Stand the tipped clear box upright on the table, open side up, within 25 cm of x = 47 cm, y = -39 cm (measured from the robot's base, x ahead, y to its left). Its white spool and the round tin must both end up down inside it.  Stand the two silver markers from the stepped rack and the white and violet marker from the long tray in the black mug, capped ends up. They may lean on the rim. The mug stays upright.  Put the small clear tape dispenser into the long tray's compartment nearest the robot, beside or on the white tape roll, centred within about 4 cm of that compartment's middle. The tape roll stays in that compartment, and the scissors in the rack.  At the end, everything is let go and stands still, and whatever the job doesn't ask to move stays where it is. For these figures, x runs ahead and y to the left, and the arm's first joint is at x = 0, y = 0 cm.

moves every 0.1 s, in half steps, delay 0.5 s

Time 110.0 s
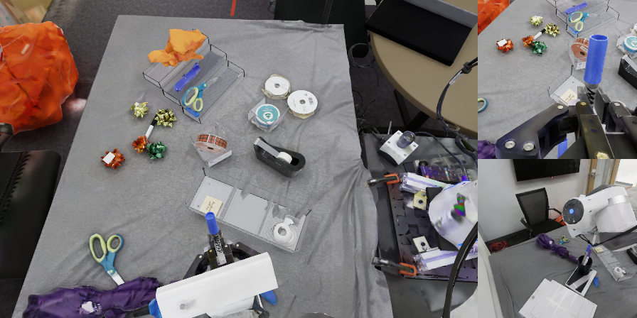C563 R488639279477557579596500528014e597552282

R496502498
R495502496
R496502498
R496502498
R496502498
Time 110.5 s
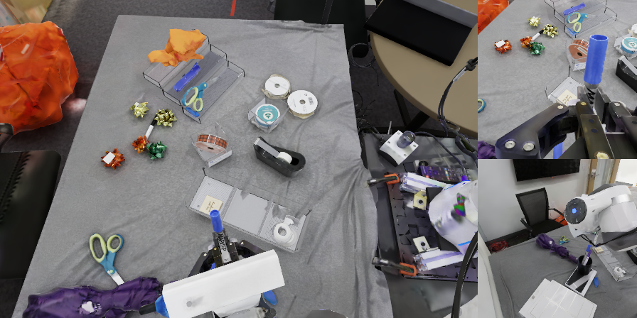C563 R489638280477556579596500528013e598551283

R496502498
R496502498
R496502498
R496502498
R496502498
R496502498
R496502498
R496500498
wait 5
R504516495
R506534488
R507560477
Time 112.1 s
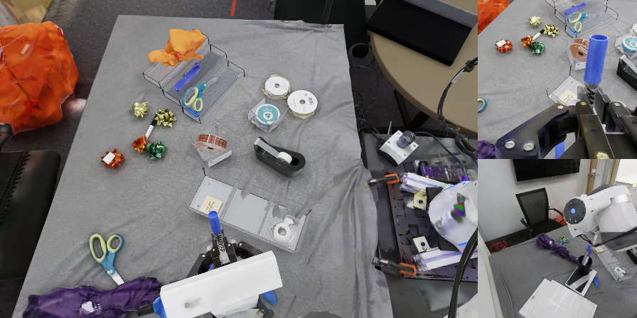C563 R488639279477557579596500528013e597552282

R510580467
R509580465
R507584464
R505584464
R501560472
R499554473
R499552473
R500556470
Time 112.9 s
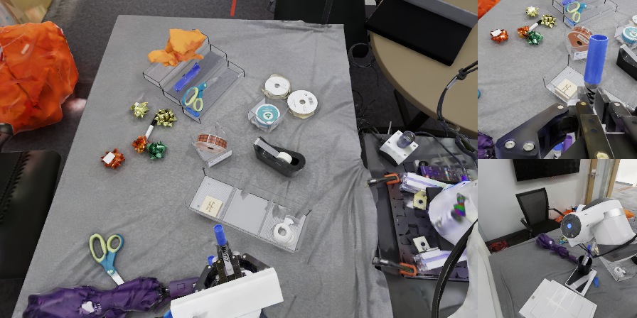C563 R491651275478556580596499528013e593556279

R501564469
R501566469
R501564469
R499554473
R499544476
